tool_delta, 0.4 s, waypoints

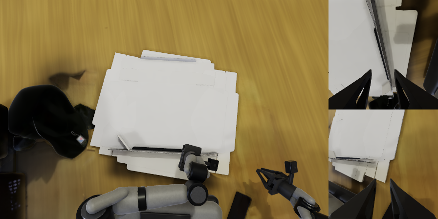R 411 783 -105, -43 75 50, 88 46 7, 26. L 93 785 -44, -11 99 6, -25 3 -97, 45. Camera 970, 0 98 20, 100 0 0

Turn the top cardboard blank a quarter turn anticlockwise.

R500500500500500500501 L462515466500498516500
